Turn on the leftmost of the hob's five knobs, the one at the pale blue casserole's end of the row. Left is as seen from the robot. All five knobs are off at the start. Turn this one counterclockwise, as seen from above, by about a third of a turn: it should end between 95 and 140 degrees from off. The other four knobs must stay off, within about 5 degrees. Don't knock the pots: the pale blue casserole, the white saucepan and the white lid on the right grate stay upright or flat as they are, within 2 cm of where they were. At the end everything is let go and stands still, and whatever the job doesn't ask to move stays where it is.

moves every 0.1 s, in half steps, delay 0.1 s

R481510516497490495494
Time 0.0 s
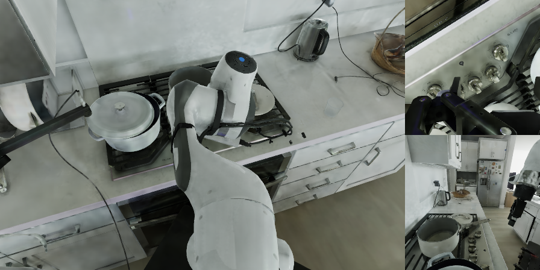C551 R495667386477595523405474515087e509606251

R463520531492480490494
R444532547492474485487
R435540563492472483492
R436540568492474485494
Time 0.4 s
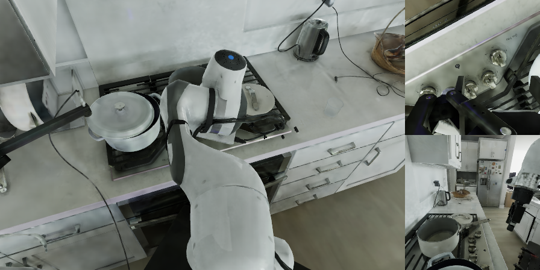C551 R491669387479596520403477511079e509604253

R441548567492472485491
R443552565492472485491
R448552561493474488493
R451560557493474488492
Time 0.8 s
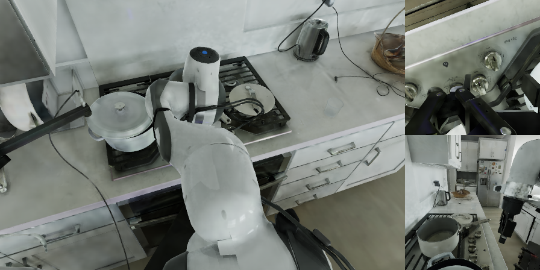C551 R482678395485598513401485499063e509597269

R454568554493472488492
R458568549493474488494
R464576542493474488493
R469578539493474488493
